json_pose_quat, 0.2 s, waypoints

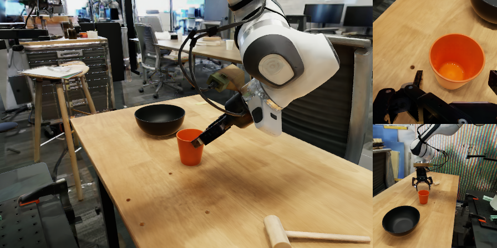R 538 59 80, -37 63 -68, 87 49 -2, 83. Camera 184 -417 380, 50 77 -40, 84 -54 0
{"arm": {"position": [0.538, 0.059, 0.080], "rotation": [0.350, -0.466, -0.790, -0.191], "gripper": 0.083}}

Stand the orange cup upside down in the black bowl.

{"arm": {"position": [0.532, 0.080, 0.058], "rotation": [0.337, -0.457, -0.800, -0.191]}}
